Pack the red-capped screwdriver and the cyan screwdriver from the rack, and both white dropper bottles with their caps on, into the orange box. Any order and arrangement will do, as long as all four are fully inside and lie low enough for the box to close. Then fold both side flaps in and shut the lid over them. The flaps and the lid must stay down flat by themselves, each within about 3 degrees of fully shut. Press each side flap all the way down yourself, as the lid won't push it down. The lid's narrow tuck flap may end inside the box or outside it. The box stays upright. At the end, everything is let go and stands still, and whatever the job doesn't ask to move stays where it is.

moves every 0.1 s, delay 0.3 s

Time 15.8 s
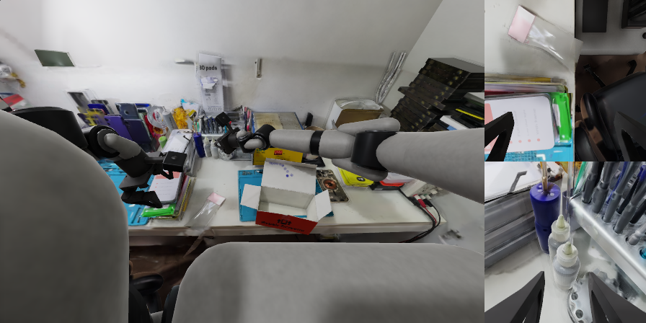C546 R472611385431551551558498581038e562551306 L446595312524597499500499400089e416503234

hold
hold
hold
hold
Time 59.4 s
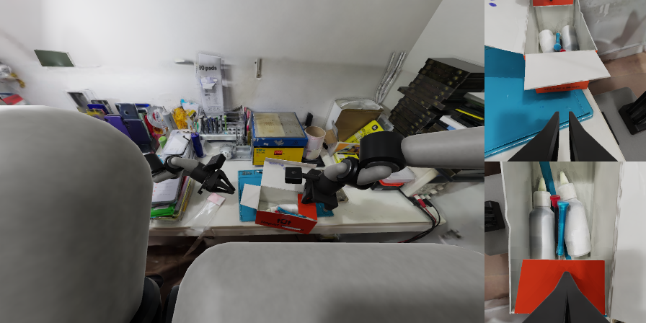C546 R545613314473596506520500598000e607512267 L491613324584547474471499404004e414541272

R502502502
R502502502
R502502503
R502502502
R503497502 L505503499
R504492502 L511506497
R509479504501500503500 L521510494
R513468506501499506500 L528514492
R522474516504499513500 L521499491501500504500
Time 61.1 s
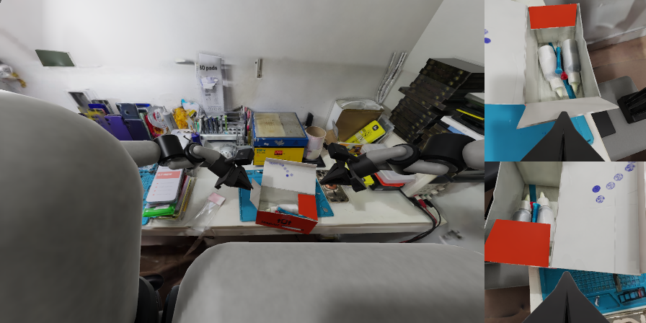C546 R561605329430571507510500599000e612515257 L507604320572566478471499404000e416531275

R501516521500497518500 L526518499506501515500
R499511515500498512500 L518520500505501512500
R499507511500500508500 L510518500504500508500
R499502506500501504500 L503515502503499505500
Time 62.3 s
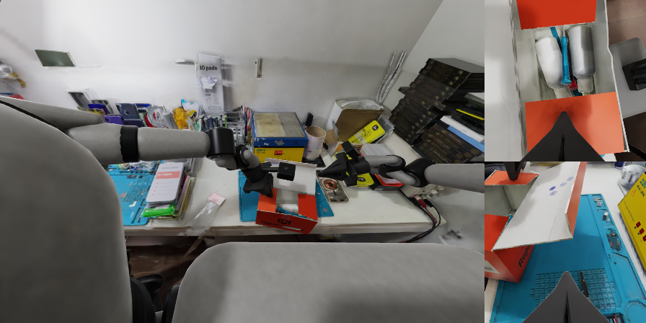C546 R564612341409542503504501600000e612536272 L521613319549586484470500405000e427533287

L498502502
L498502501
L498502501
L499502501
L498502501
L498502502
R494502500 L497495502501500500509
R488505500 L495488502501500500509
R476508499 L488474504500500500527
R466510498 L482463506500500500521
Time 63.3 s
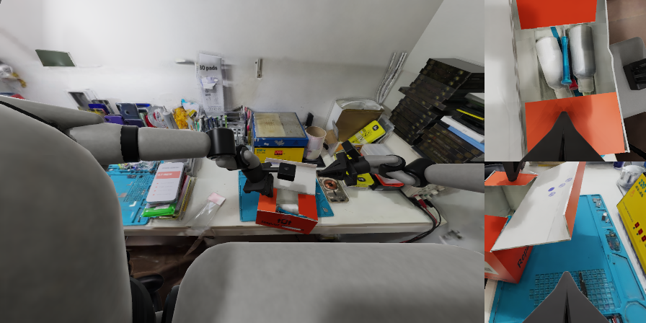C546 R564612342409542505505500600000e612536272 L521613319549586485470500405000e426532287

R474493495499497500500 L470465511500500500533
R486471495 L464473512500500499523
R496460490 L457480512499500500534
R502462484 L456480513499500500523
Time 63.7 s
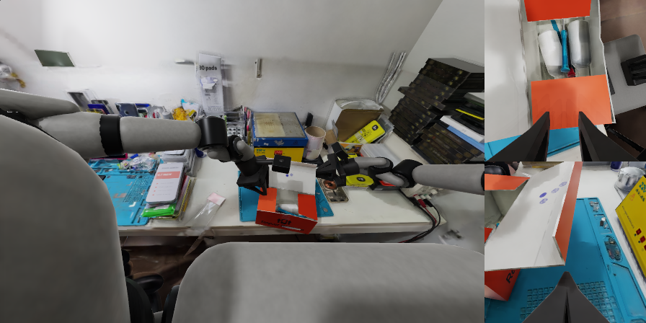C546 R555614342409541505505500600000e611536273 L515605321547587486470500404030e423527283

R498471473499500497500 L458480515500500500530
R496477469499500495500 L461482513501500500519
R495485464499500489500 L473488507500500500516
R495490463500500484500 L482491505500500500507
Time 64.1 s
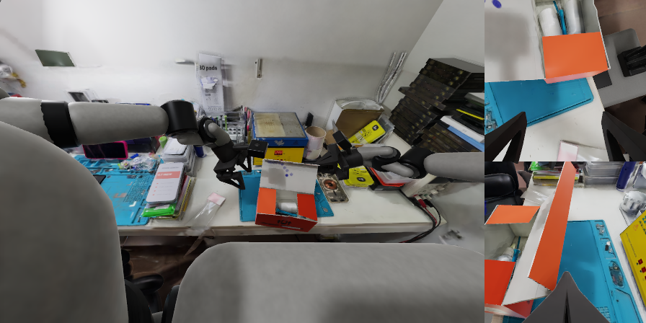C546 R551599336409541503504500600000e612525266 L497597327548587485470500404074e418519273

R492502465500499481500 L493493502
R490513468501499479500 L499494500
R490525475500499476500 L501495499
R488530480500499475500 L500495500
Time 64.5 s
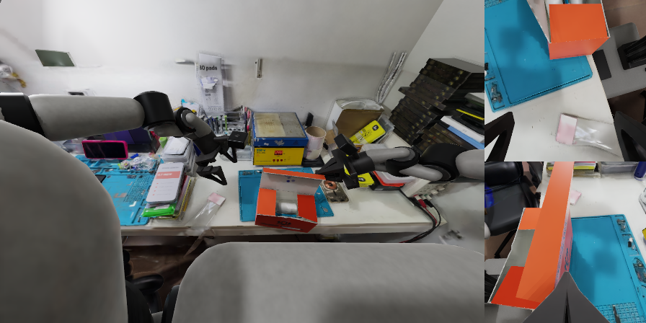C546 R549596322418558503504501600000e613514256 L489594329548587485471500404089e416517268

R492528490500499478500e500505512 L500496500
R492525492500497484500e501510517 L500495500
R497520495499499490500 L500496500
R498516494499499494500 L500498500
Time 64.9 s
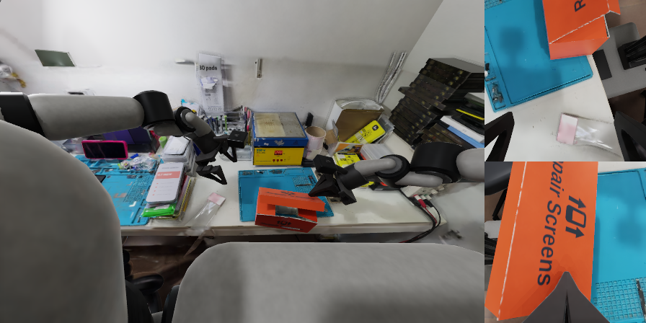C546 R546606315439579504506500600000e611511252 L489594329548587485471500404089e416517268

R498507496
R498503497
R500502497
R500502497
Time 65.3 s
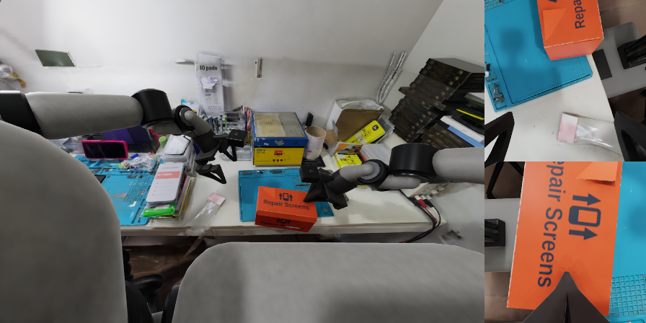C546 R545612315450586503505499600000e612513257 L489593329548587485471500404089e416516268

R500502497
R500502497
R499501498
R499501498
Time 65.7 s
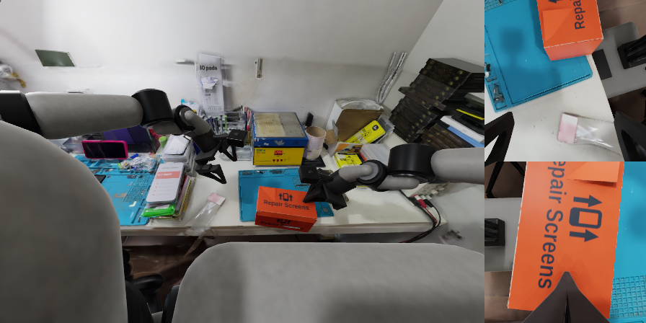C546 R545612314450587503505499600000e611514257 L489593329548587485470500404089e416516268

R499500498
R499501498
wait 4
R500502499
R500503498
R500503498
R500503498
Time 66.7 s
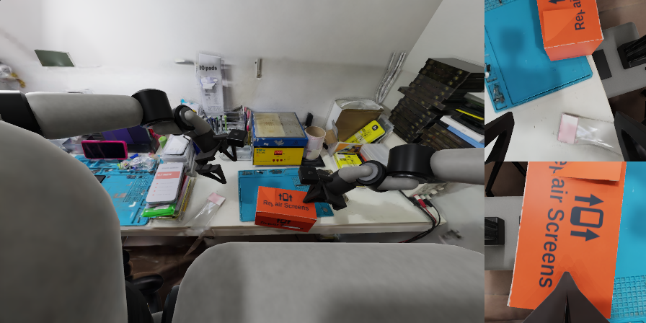C546 R545612314451587504504498600000e611513257 L489593329548587485470500405089e416516268

R500503498
R500503498
R500503498
R500503498
R500502498
R500503498
R500503498
R500503498
R500503498
R500503498
R500502498
R502496498499500500509
R504489498499500500509
R510476498499500500527
R517465503500501500520
R525464506502502500532
R526469506502501500522
R527474505502501500533
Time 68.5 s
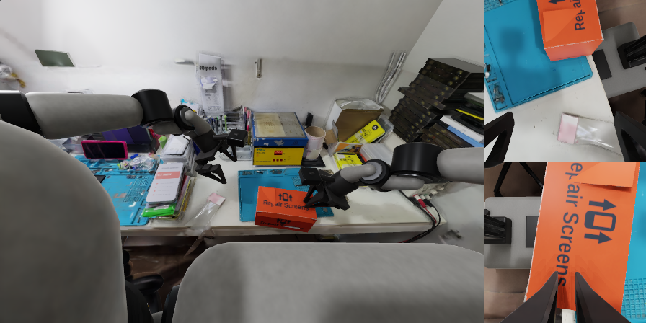C546 R547607311451587499503502600025e611511253 L489593329548587485470500404089e416516268

R530476506502501500522
R530479506502501500529
R531481506502502499518
R522484505502501499516
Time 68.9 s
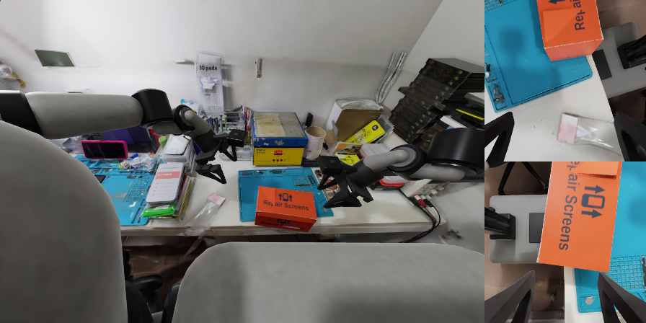C546 R555598310449586499502503600066e611507242 L489593329548587485470500404089e416516268

R516487506502501499507
R510491506
R507493505
R506494505
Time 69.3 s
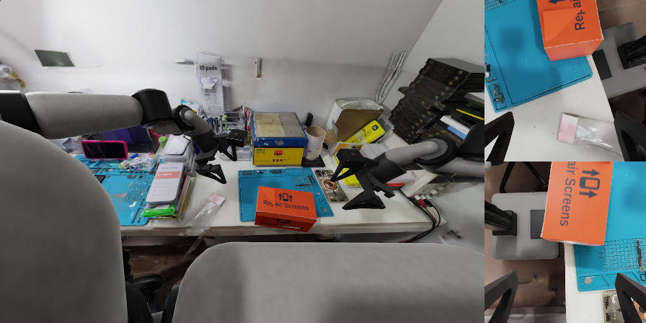C546 R562594311450586500504503600088e610505237 L489593329548587485470500404089e416516268

R506494505
R505494505
R506494505
R504495504
R502497502
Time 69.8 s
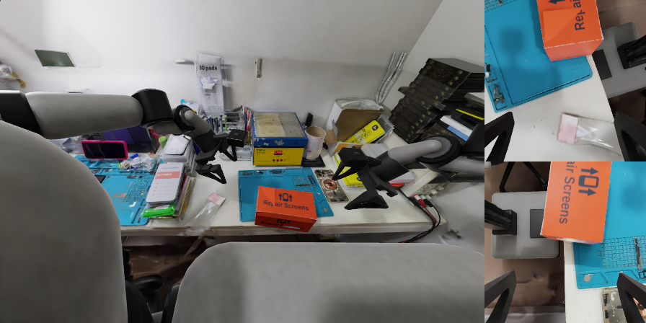C546 R563594311450587500504502600089e610505236 L489593329548587485470500404089e416516268

R501498501
hold
hold
hold
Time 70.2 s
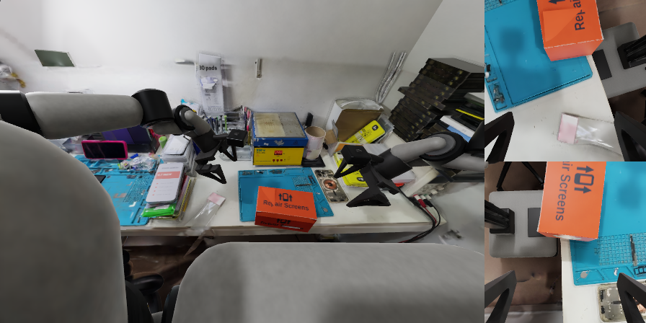C546 R564593312450587501504501600089e610505236 L489593329548587485470500404089e416516268

hold
hold
hold
hold
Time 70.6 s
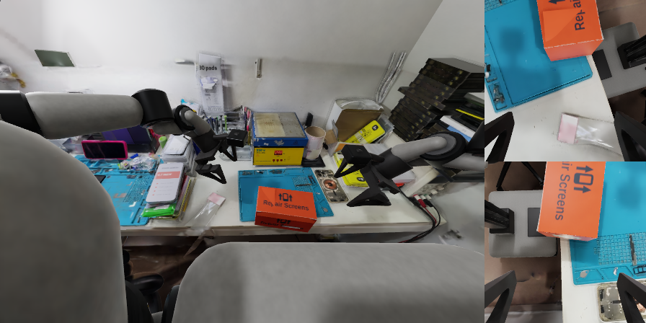C546 R564593312450587501504501600089e610505236 L489593329548587485470500404089e416516268

hold
hold
hold
hold
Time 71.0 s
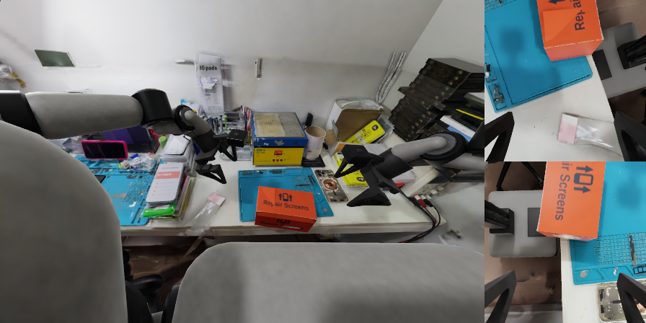C546 R564593312450587501504501600089e610505236 L489593329548587485470500404089e416516268

hold
hold
hold
hold
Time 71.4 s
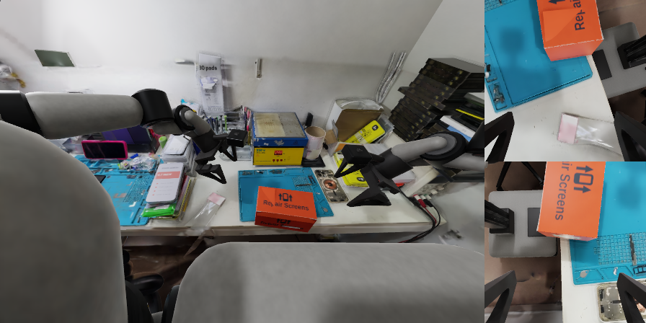C546 R564593312450587501504501600089e610505236 L489593329548587485470500404089e416516268

done
